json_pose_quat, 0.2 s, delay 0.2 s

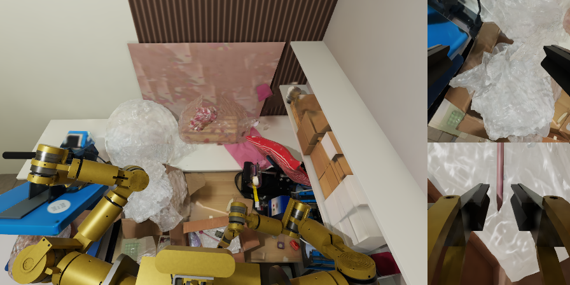R 252 -65 40, 13 12 -98, 92 -38 7, 24. L 398 477 414, 54 3 -84, 53 -79 31, 91. Camera -102 -38 1292, 63 4 -77, 6 -100 1
{"right": {"position": [0.252, -0.065, 0.040], "rotation": [0.016, -0.827, -0.555, -0.088], "gripper": 0.024}, "left": {"position": [0.398, 0.477, 0.414], "rotation": [0.078, 0.906, 0.316, 0.272], "gripper": 0.091}}

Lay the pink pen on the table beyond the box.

{"right": {"position": [0.252, -0.065, 0.037], "gripper": 0.023}, "left": {"rotation": [0.078, 0.906, 0.316, 0.271]}}
